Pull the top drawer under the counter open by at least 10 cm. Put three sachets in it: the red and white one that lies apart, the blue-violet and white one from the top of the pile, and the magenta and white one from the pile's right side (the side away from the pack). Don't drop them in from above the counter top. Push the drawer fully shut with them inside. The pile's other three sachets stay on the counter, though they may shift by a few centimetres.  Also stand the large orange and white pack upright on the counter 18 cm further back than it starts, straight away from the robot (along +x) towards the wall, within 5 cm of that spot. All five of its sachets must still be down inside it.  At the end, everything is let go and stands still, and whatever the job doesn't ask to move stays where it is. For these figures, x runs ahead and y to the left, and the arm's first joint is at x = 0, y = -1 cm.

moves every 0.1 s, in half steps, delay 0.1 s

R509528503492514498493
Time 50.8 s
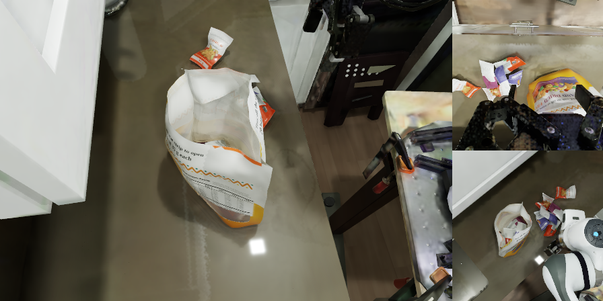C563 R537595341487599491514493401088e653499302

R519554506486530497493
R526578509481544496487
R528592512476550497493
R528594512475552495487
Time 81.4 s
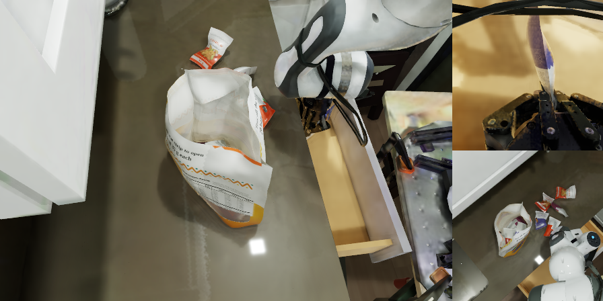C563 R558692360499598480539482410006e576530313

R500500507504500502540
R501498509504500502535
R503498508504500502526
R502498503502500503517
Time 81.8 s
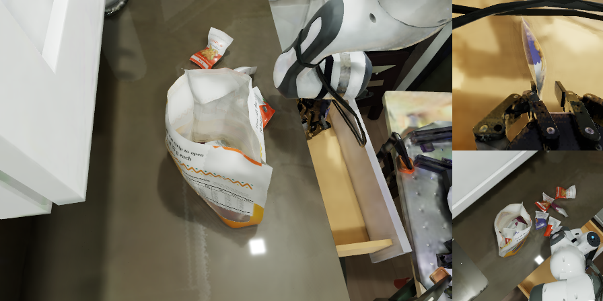C563 R558692361498598481539483410037e576530314

R503498501501500502508
hold
R501496497
R501496497
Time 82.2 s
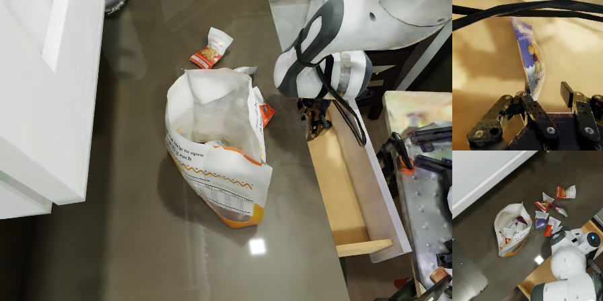C563 R558692361498598482539484409050e576531315

R501496497
R502496496
R502496496
R502496496
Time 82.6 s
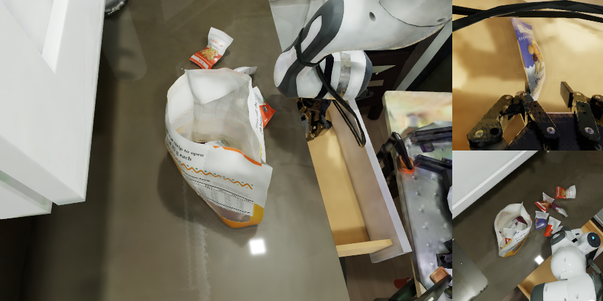C563 R558692361498598482539484409050e576530315

R501496497
R501496497
R501496497
R499496498
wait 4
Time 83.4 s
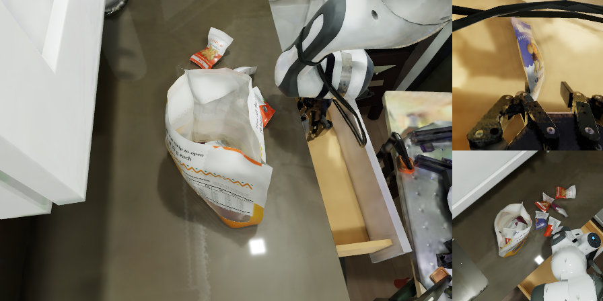C563 R558692361497598482539484409050e577529314

hold
R503454501
R503408501
R502364499
R499336491
R499326481495506503500
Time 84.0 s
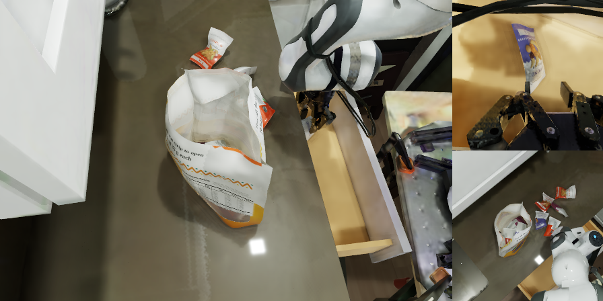C563 R558682364499599485541487410050e582523311

R503326476496508505500
R505328475496510505500
R504330473495512506500
R484336480496514508500
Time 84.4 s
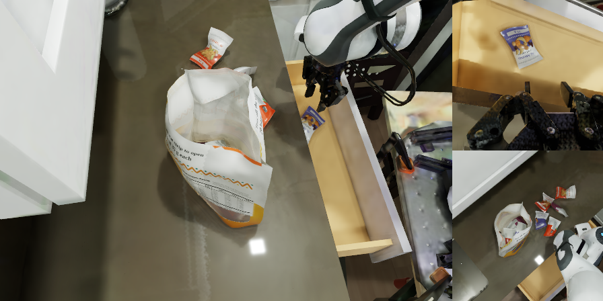C563 R557658364498599487540489409050e602508307

R466340489497516509500
R445370501497516509505
R434398514498516508505
R428424530502514503500
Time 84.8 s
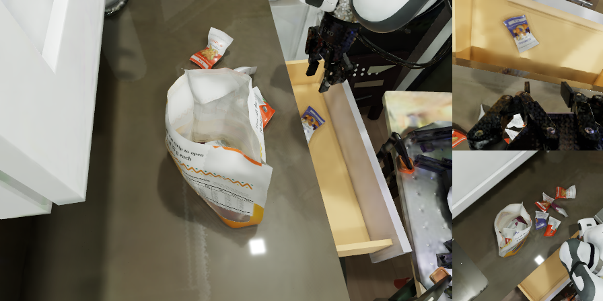C563 R551637363490599487536491407053e626500310

R449454532505510497500
R441474538505510494505
R432486542507512493505
R416492551507514493500
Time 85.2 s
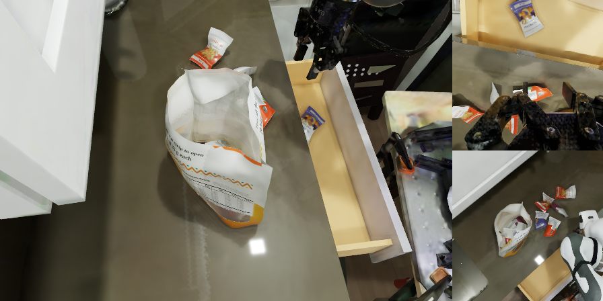C563 R543629365484598487533493406058e628499310

R430498546506510491500
R425502549508508490500
R419506551506506491500
R414504554507506493500
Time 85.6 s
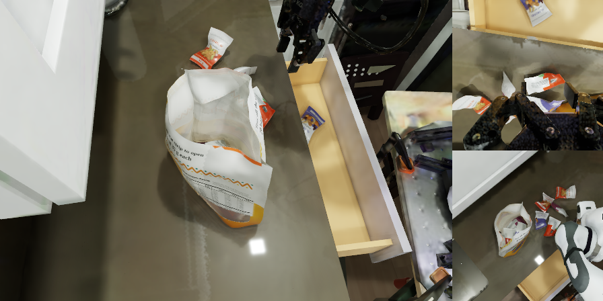C563 R532628368483598490527495404060e618501308

R427506550507504493500
R434508548506504491508
R443508544504502492508
R448506541503502493507e431534501
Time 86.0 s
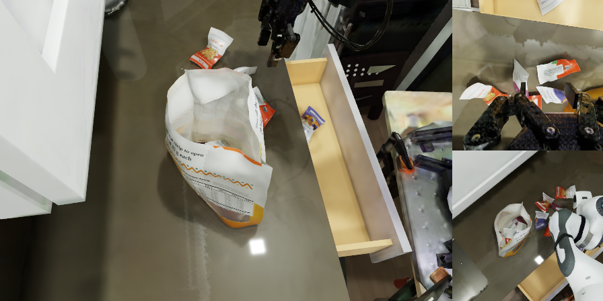C563 R522627372482598493524498403065e608504305

R453506537
R459506533501502494500
R464506529
R468508524
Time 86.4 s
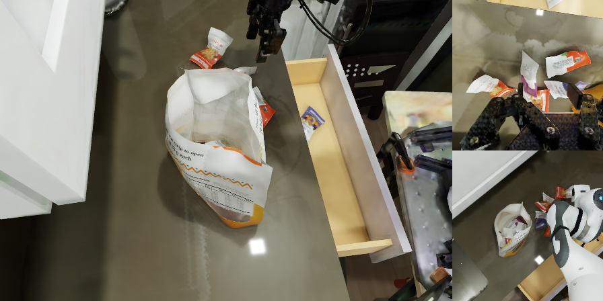C563 R517627376482598495524499403068e602507305

R470508523499502496500
R471508522
R471508522501502494500
R476508519
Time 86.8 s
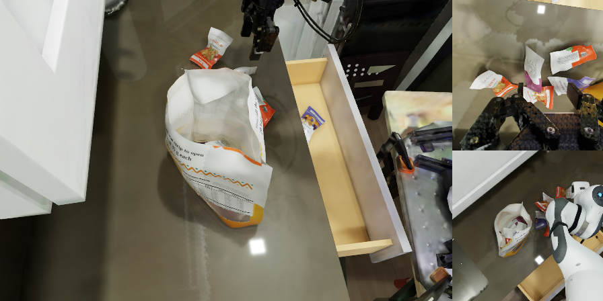C563 R514627377481598495523500403068e600508305

R482510517
R487510513498502494500
R489510512498502494500
R489508512498502494500
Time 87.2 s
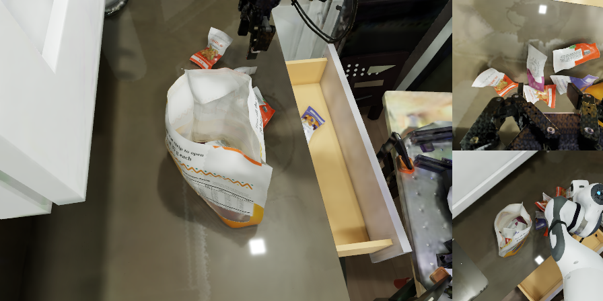C563 R512627378481598496523500403068e598509305

R489508512
R491508511
R492506510
R495504506
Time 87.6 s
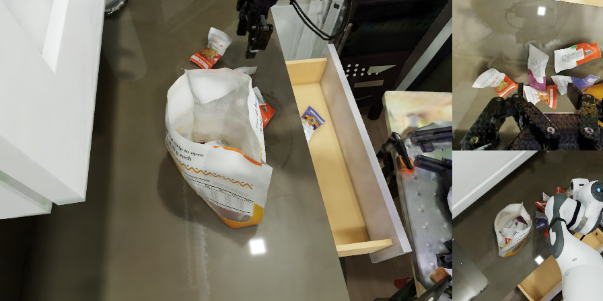C563 R512628379483598495523499403068e596510305

hold
hold
R502496496
R502496496
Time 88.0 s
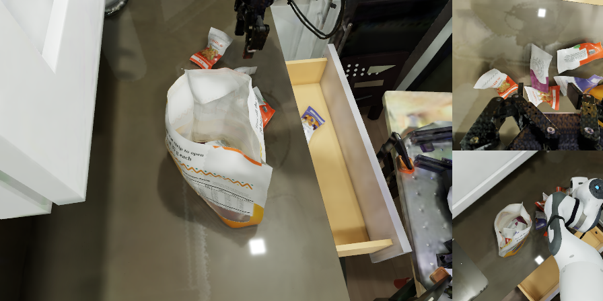C563 R511629380484599496522499403068e594511305

R502496496
R502496496
R502496496
R502496496
R502496496
R502496496
R499526496
R494558495
R491578494
R489600502
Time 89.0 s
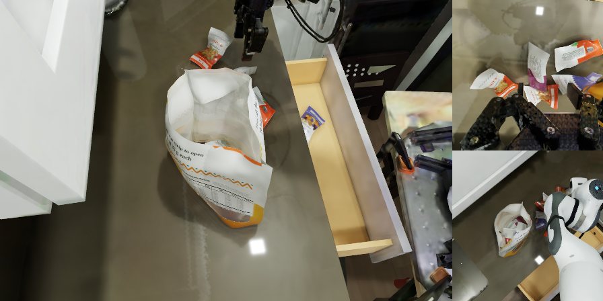C563 R510630378483598494521497402068e594512305

R488612511506496498500
R489594515507496500500
R489584520507496500500
R488570521507494500500
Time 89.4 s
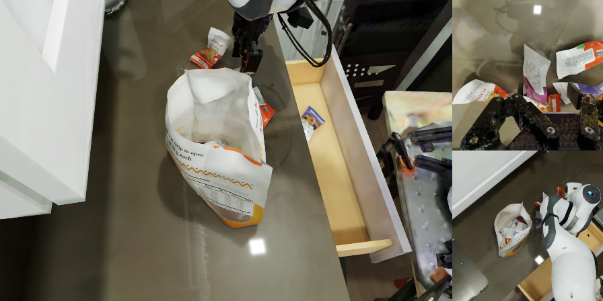C563 R509643376484598493520496402068e588516306

R485558520506494501500
R485552520506494501500
R486540522506494501460
R489530522508494502460
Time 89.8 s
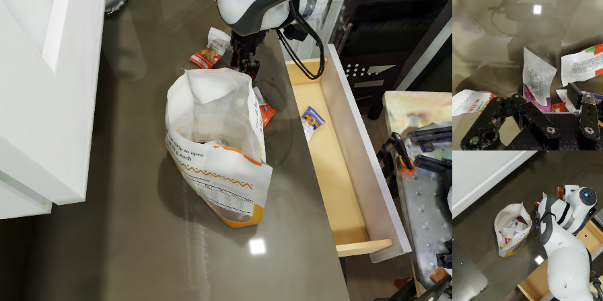C563 R508650375484598493520496402067e584520307

R491522523508494502460
R492516520508496502460
R495516518506496501460
R495516518506496501462
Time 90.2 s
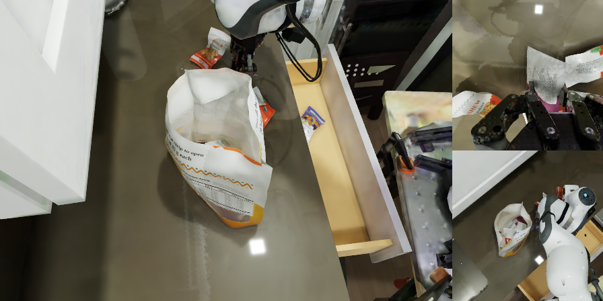C563 R507651376483598494520497402034e583521307

R501520516504496499471
R510528508503496498478
R510528508502496496479
R510528508502496496479
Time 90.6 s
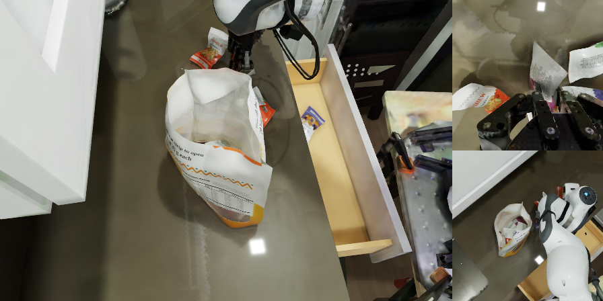C563 R506649377482598494520498402021e583521307

R512528506
R512528506
R511528505
R511528505
R513512508
R516496509
R520474508
R523450509
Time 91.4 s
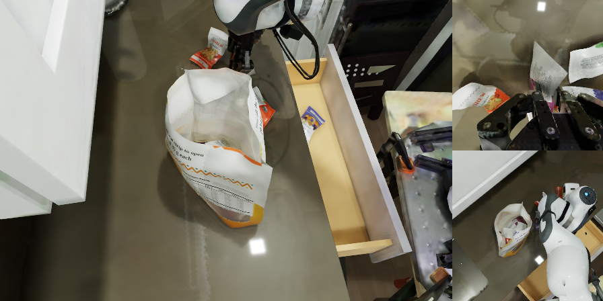C563 R506649378482598495521499402021e583520307

R530414508
R534382503502498496483
R528396495501500497483
R524424486499502498483
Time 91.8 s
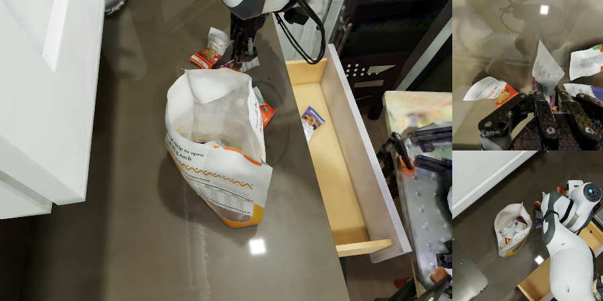C563 R507640381483598497523501403017e586518306

R525462480
R525486483
R524496486498502494490
R519494489498502494490
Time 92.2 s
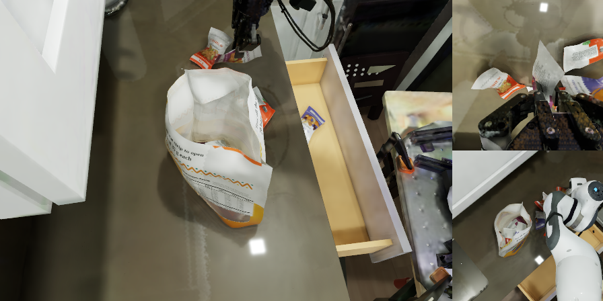C563 R508634380481598496522500403017e591514306

R515490490
R508488494
R504488495
R503492498
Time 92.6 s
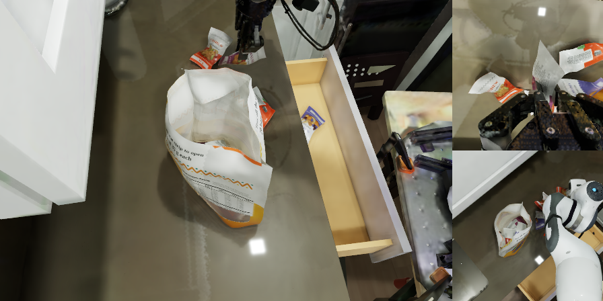C563 R510634379484599496522499402017e592513305

R502498499
hold
R498504501
R497504502
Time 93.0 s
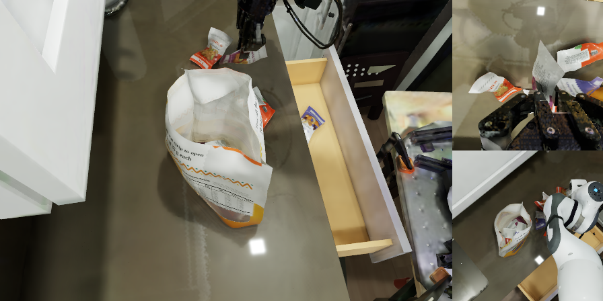C563 R511633379483598495521499402017e593512306

R497502502
R497502502
R497502502
R497502502
R497502502
R497502502
R526504509499500498490
R556506515497500495490
R584506520495500493490
R575504517495500496490
R578498512493498497490
R583494508492498498490
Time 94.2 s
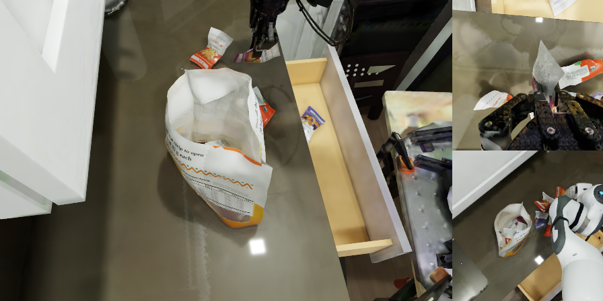C563 R519635382487599495519497402017e594511306

R596494509491498497490
R575492504493496500490
R578492504491496501490
R580492503491496501490
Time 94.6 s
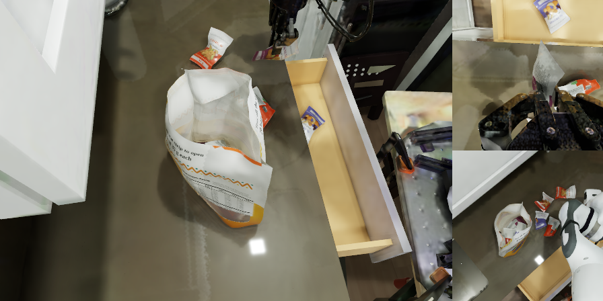C563 R531636385491599492518494402017e598509308

R592494507490496500490
R573492503493496500490
R574500505491496501490
R575508504490498500490
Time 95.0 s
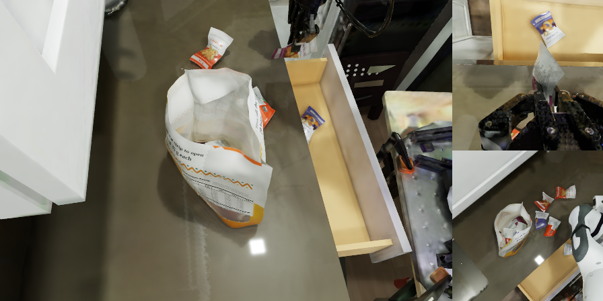C563 R542636387493599490517491402017e602507310

R587518506492498498490
R582540509492498498490
R571558507492496498490
R558572506492498498490
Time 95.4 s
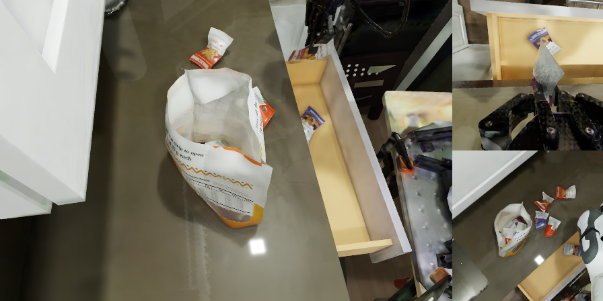C563 R554640389496599486516487402017e603507312

R533590506494498499490
R515604507
R504612509498498501490e426558537
R497588514e441548531
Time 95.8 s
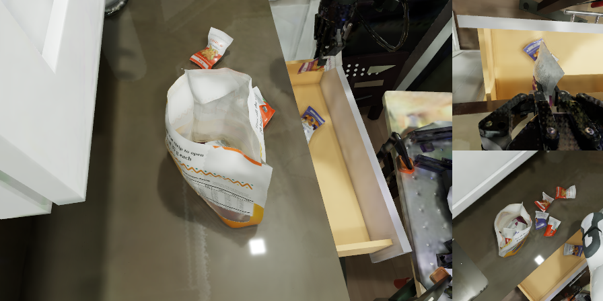C563 R561650387497598481515482403017e598511315

R495586518
R491586523
R489594522
R491576523
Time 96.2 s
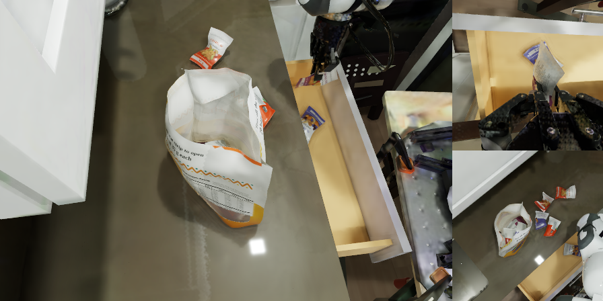C563 R561663387498598480515481403017e591517318

R493584522
R491588523
R490594521
R493580522
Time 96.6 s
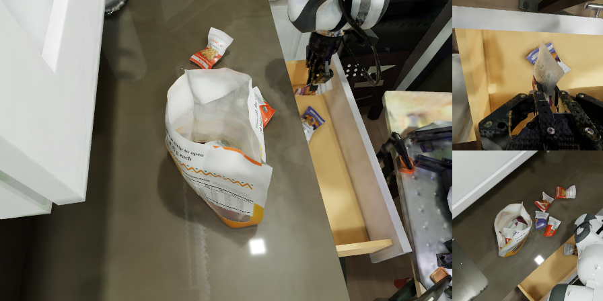C563 R561673386498598480516481403017e585523322

R496576522
R494566523
R491560523
R493552522
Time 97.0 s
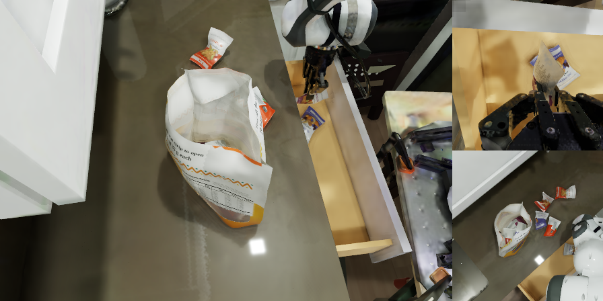C563 R561683387499598480516480403017e580530325

R495546521
R495540521505500504490
R495536521505500504490
R494534519503500505490e495524525
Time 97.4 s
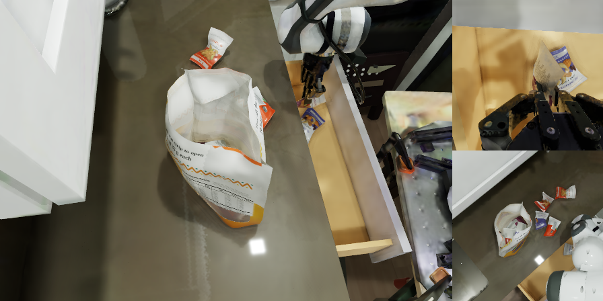C563 R561688387499598480516480403017e578534327

R495532518503500505490e498522526
R497532517503500505490
R498526518503500505534
R495524518505500504534
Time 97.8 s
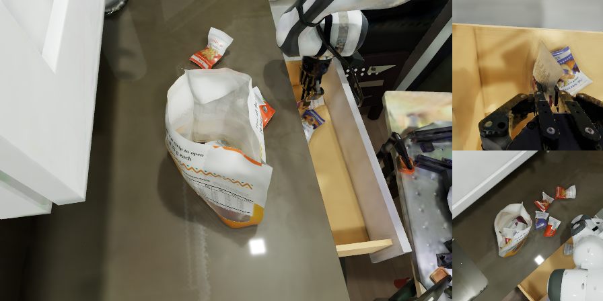C563 R561691387499598480516480403017e578535328

R495522518505500504533
R497520517505500504524
R499516516503500505515
R499514516503502505507
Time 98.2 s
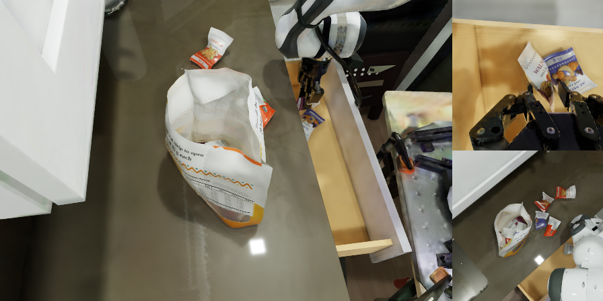C563 R560692387499598480516481403047e577536329

R499512513
R500508510
R501504504
hold
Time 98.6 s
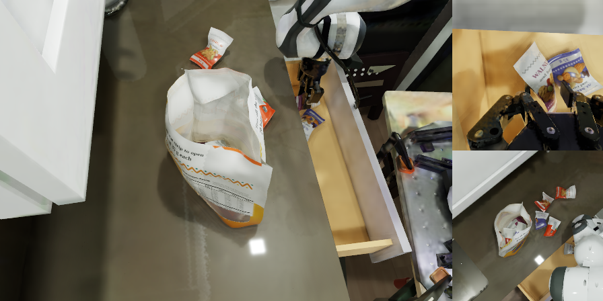C563 R561693389497598481516482403050e577538331

hold
hold
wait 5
R499450498
R499400498
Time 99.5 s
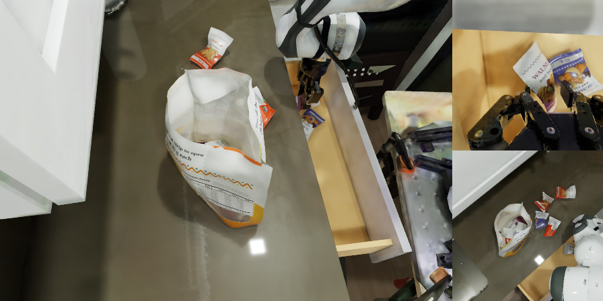C563 R560694390497598482516482403050e578537330

R501354497
R504322485494504499500
R508356473493506500500
R512356465487516502500
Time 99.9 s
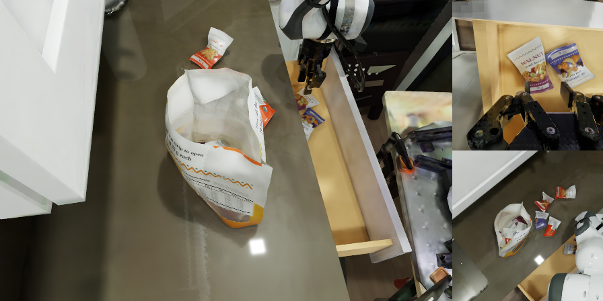C563 R558678394496599484517485403050e581529326

R520356462481524501500
R522342468478530500500
R515328473477534501500
R495330479473540504500
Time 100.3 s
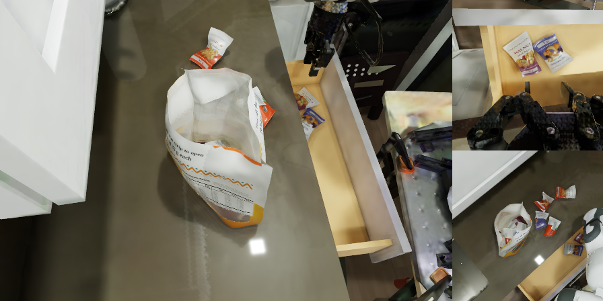C563 R558658393492597479508480402050e592517321

R475338485470544506500
R454374497471544503500
R442408511471542500500
R447444515476536497500e493510522
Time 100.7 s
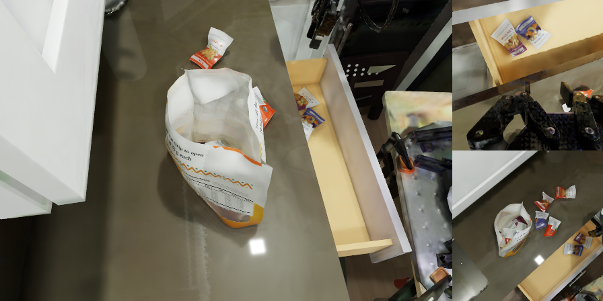C563 R552636393480593470491468406050e602510319

R438474523476536497500e471528532
R430494529476536497500
R426504534474536498500
R421512540476534497500
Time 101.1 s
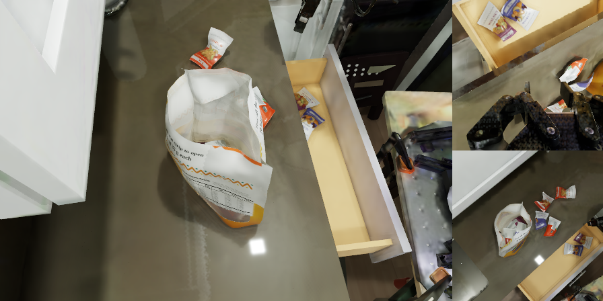C563 R542629396471589466477459412050e601511322

R417516542475534495500
R413516543475534495500
R411516544473534496495
R411516544474534498495
